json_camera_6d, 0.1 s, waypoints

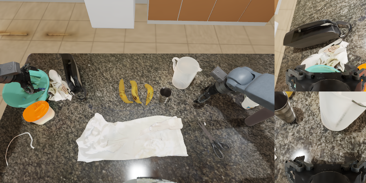R 356 27 933, -22 27 94, 69 -63 35, 103. L -503 -57 838, 15 6 99, 22 97 -9, 103. Camera 889, 0 -49 -87
{"right": {"position": [0.356, 0.027, 0.933], "rotation": [-0.689, -0.724, 0.045, 0.689, -0.634, 0.350], "gripper": 0.103}, "left": {"position": [-0.503, -0.057, 0.838], "rotation": [0.964, -0.229, -0.134, 0.218, 0.971, -0.094], "gripper": 0.103}}

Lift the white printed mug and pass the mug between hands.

{"right": {"position": [0.411, 0.016, 0.938], "rotation": [-0.672, -0.735, 0.095, 0.718, -0.613, 0.330], "gripper": 0.103}, "left": {"position": [-0.502, -0.057, 0.837], "rotation": [0.963, -0.229, -0.140, 0.217, 0.972, -0.095], "gripper": 0.103}}
